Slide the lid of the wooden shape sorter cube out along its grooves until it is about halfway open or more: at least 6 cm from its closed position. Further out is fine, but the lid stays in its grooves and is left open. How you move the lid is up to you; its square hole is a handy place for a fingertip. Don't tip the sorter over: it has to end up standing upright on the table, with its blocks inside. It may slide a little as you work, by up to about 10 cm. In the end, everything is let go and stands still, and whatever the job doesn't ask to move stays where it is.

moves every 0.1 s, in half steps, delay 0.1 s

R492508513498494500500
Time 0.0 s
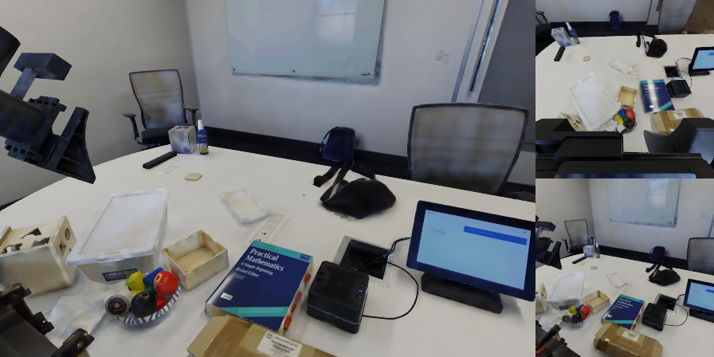C527 R417554356536569563587499451073

R463530545490480503500
R420564587482458504500
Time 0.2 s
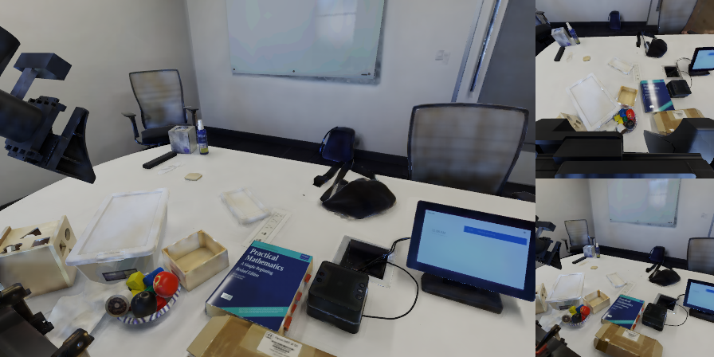C527 R416554357535569564588499453073

R367608624471434508500
R319652634459418507500
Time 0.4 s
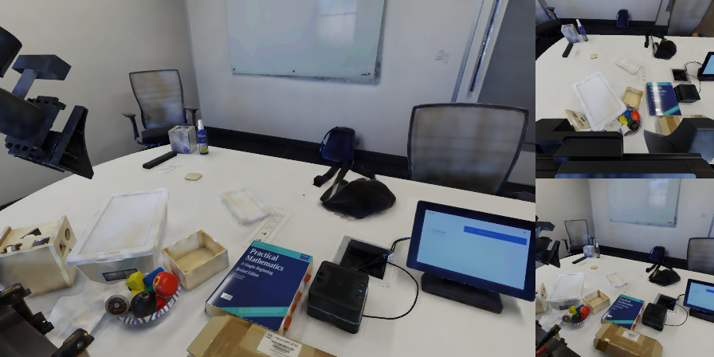C527 R407559367524573565594498467073

R285674616454410506500
R348622572470438504500
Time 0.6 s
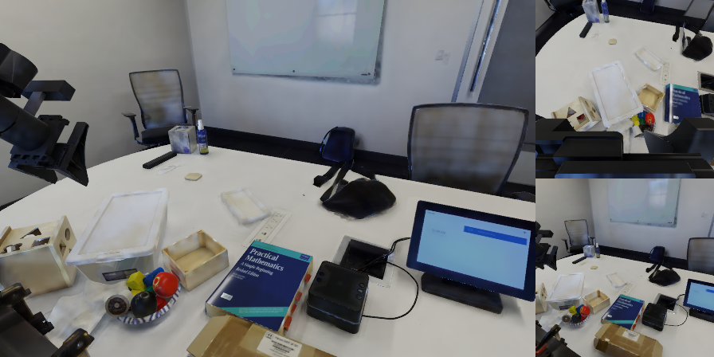C527 R389573378507581558600498492073

R347616546476440501500
R347612530478440499500
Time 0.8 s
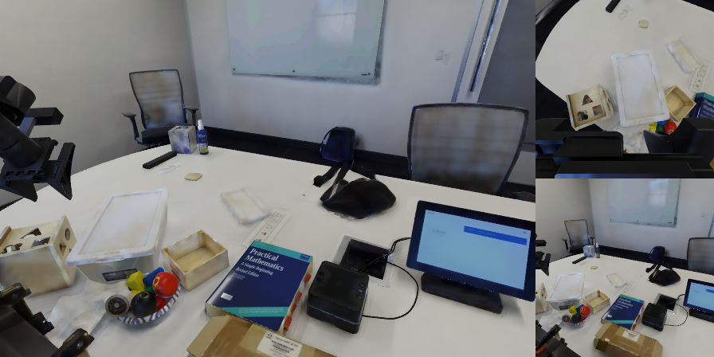C527 R375582380496586551600499509073

R340622522477440497500
R361614504478448499500
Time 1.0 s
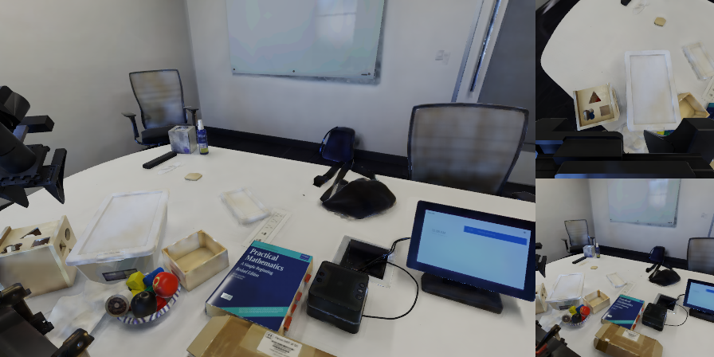C527 R362590384490588547597498524073

R428574491484470500500
R486534500494490499500
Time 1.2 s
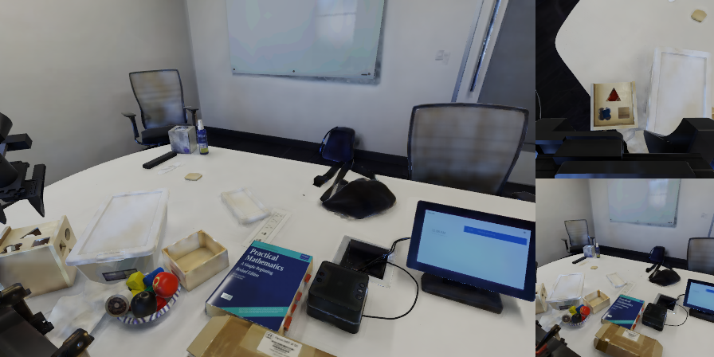C527 R352597382484590540593501537073

R511516507
R509518505
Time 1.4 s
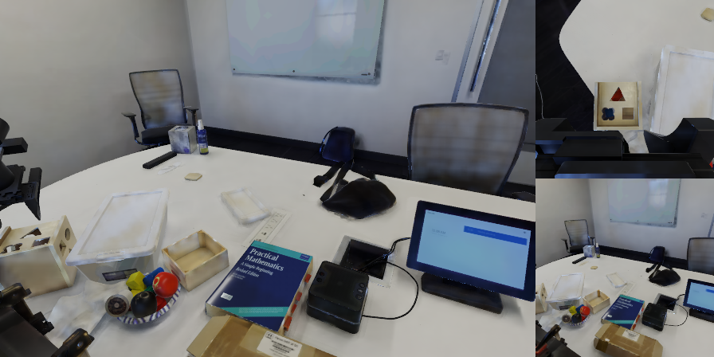C527 R352597383484590541593500537073

R508518501
R508518501
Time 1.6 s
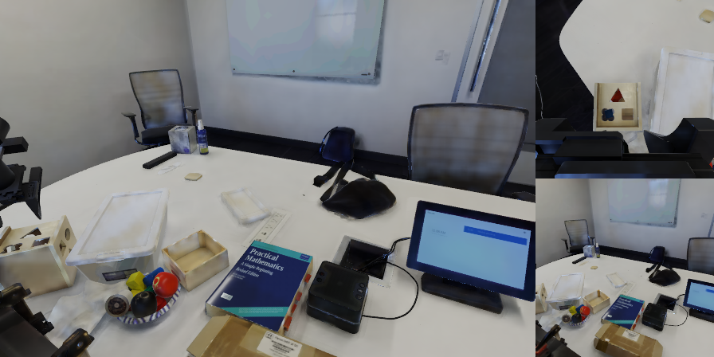C527 R352597383484590541593500537073

R508518499
R506518497
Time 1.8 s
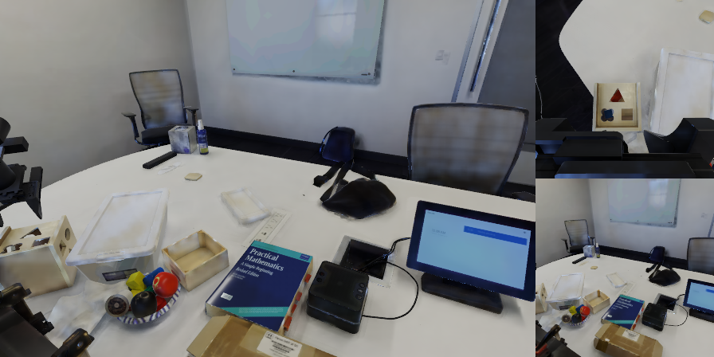C527 R352597384484590541593500537073

R503514496
R501508496
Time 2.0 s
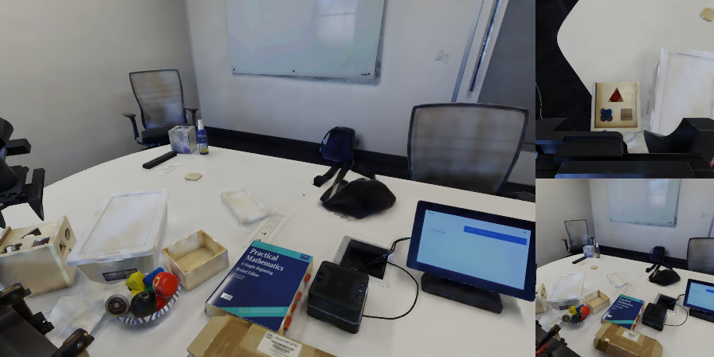C527 R353598383484590540593500537073

R502504498
hold
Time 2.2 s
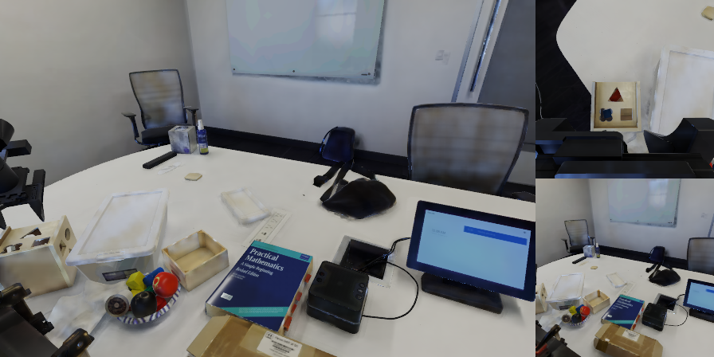C527 R353599383484591539593500537073

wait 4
R500512502498500500460
R499520506498498500460
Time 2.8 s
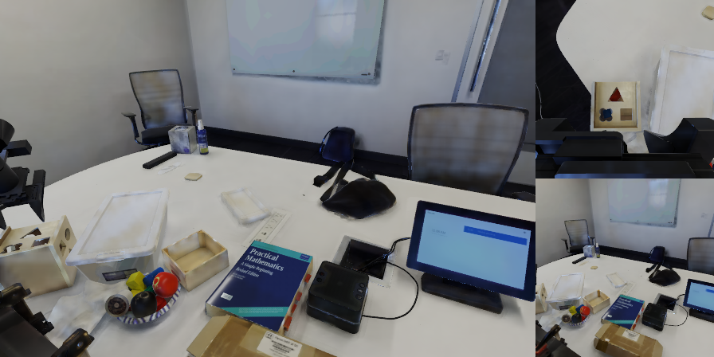C527 R353599383484591539593500537059

R498534514500498500460
R495538523502500502463
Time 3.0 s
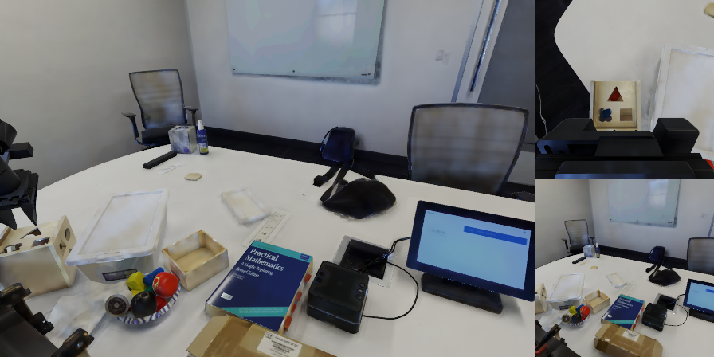C527 R353602384485591538593500537016

R494540529504500501484
R492542529506500501500
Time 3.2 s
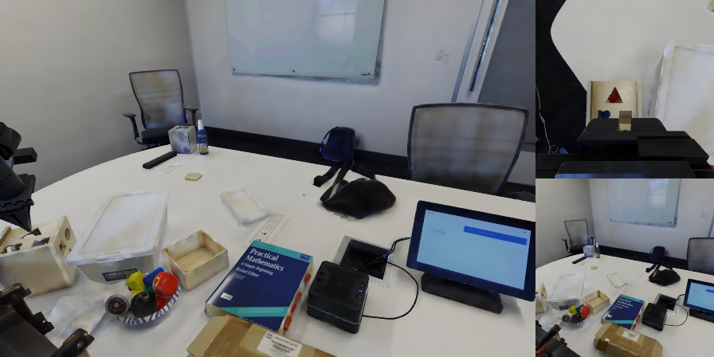C527 R353606385485591537593500537000

R493542527
R493540523504500501500
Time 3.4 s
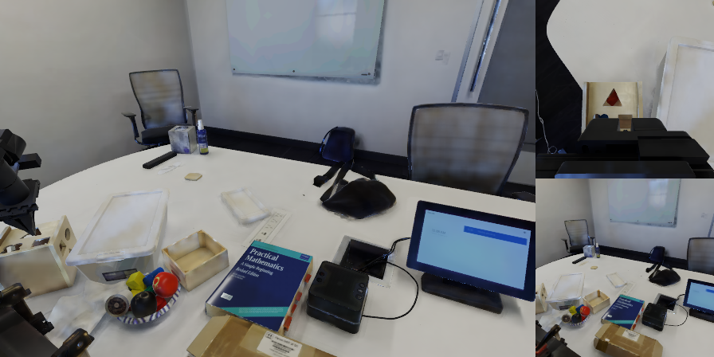C527 R353609386485591538593500537000

R494538515
R497538506498500500500
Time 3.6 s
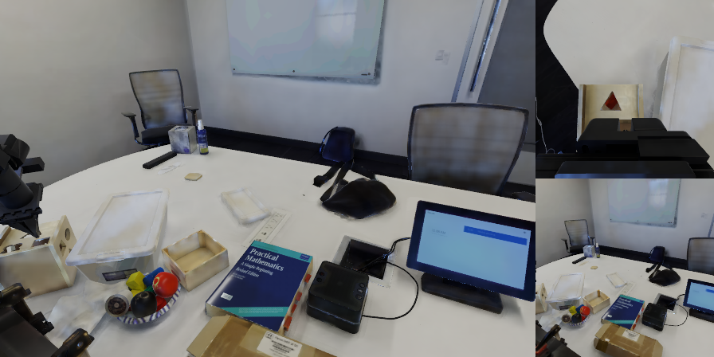C527 R352613388485591538593500537000

R497538504
R498540500496500501500
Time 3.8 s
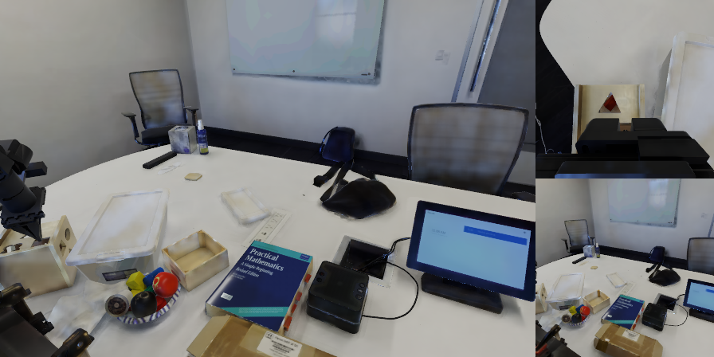C527 R352616388485592537593500537000

R496540502
R497538504
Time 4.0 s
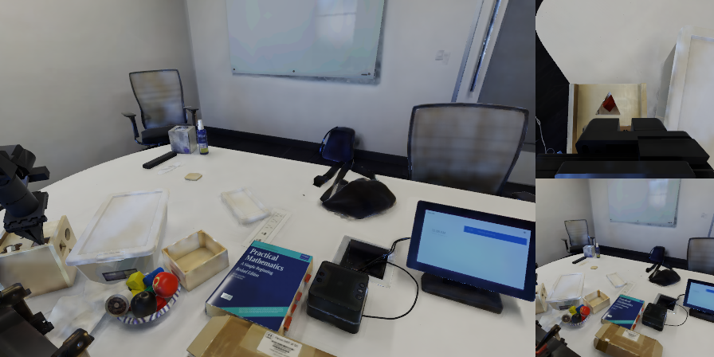C527 R352619388485592536593500537000

R494528513502500502500
R490520519507500505500
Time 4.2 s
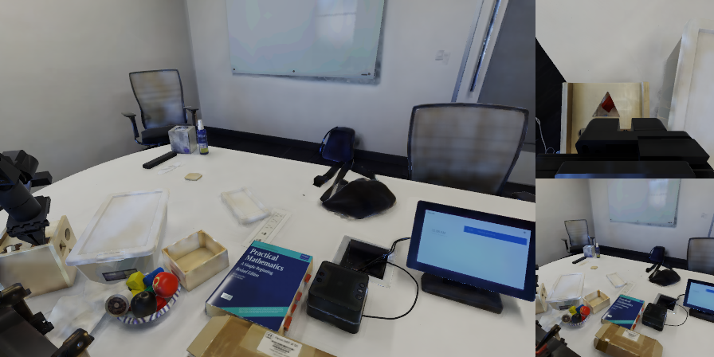C527 R352623388485592535593501537000

R484510534515500508500
R476502549522500511500
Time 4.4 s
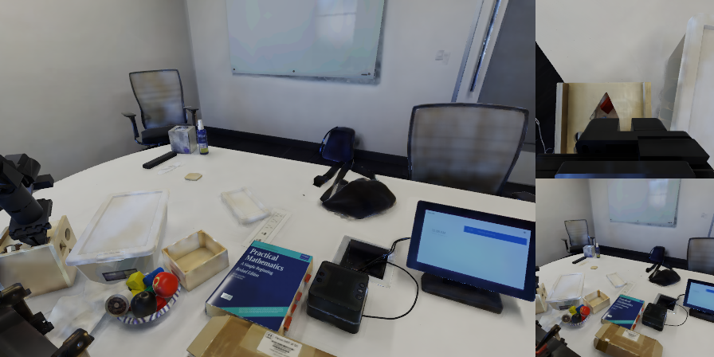C527 R352624389485592537593501537000

R471500560526500515500
R470500564528500517500
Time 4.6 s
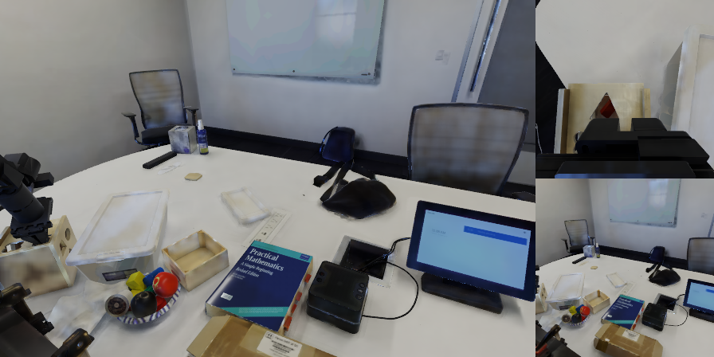C527 R351624393482589542593501538000

R476502549522500513500
R478502545520500514500
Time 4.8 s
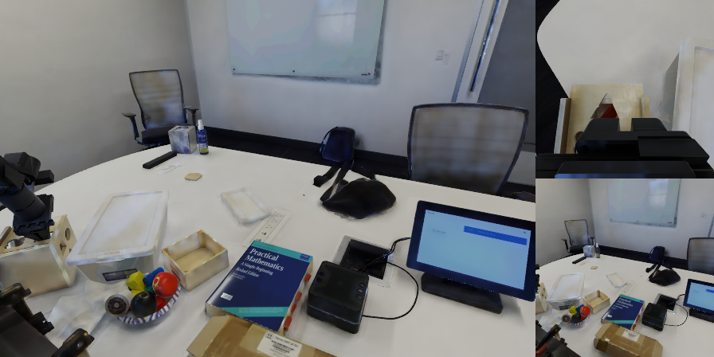C527 R349624397480586547593501538000

R479504541518502512500
R479504539518502512500
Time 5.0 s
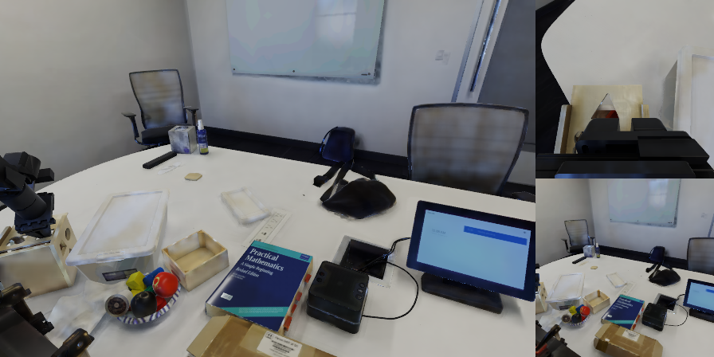C527 R348623399478584550592501538000

R480506533513502510500
R483506528511502511500
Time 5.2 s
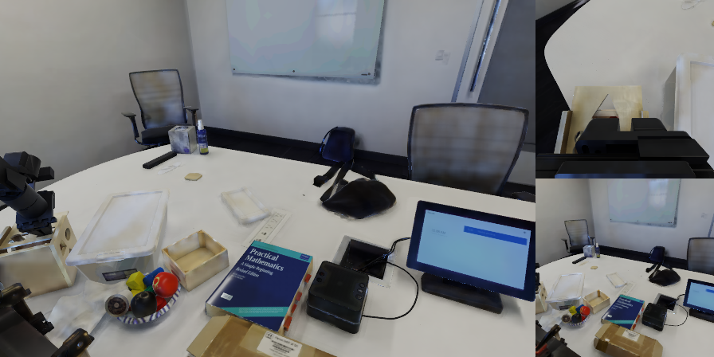C527 R347623402477581553592501538000

R485506524511502509500
R486506520507502507500
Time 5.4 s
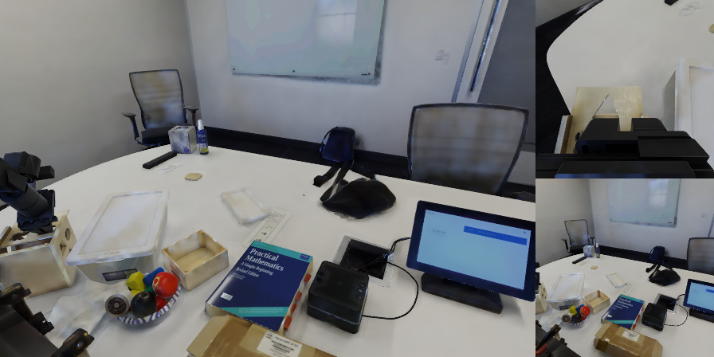C527 R346623404475579556592502538000

R490500513507502507500
R491494511505502505500
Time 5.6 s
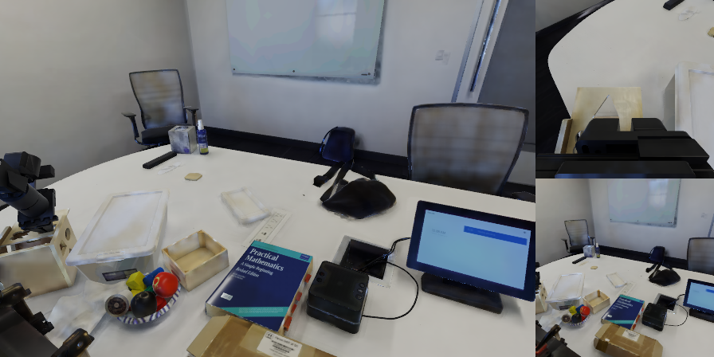C527 R346623405475578557592502538000

R493496507503502506500
R493496507503502506500
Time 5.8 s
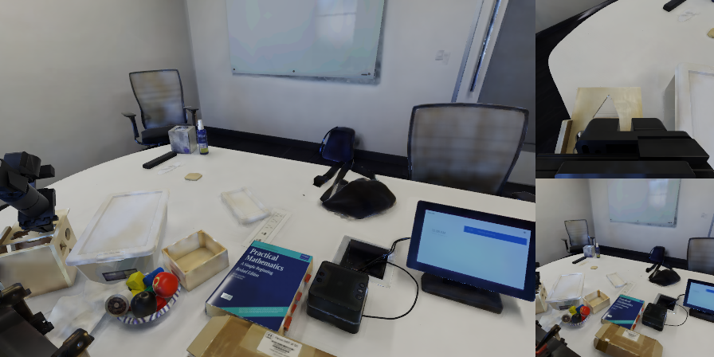C527 R346623405475578557592502538000

R493496507503502506500
R493496507503502506500
R493496507
R493496507503502506500
R493496507
R495496505
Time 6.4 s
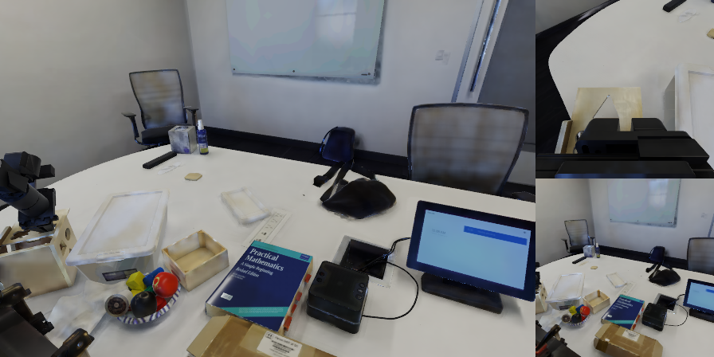C527 R346623405474578558592502538000

R494496503
R494496503
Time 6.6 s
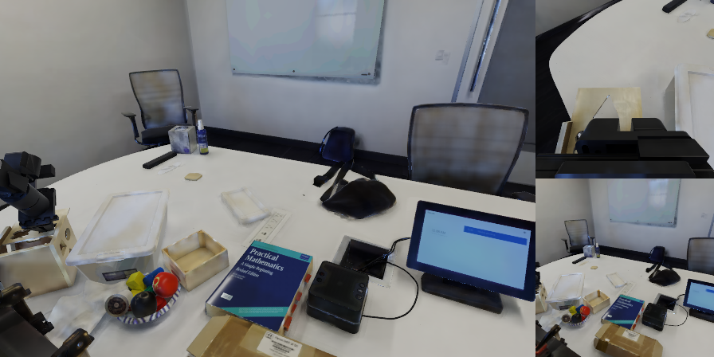C527 R346623406474577558593503538000

R496498501
R496498501
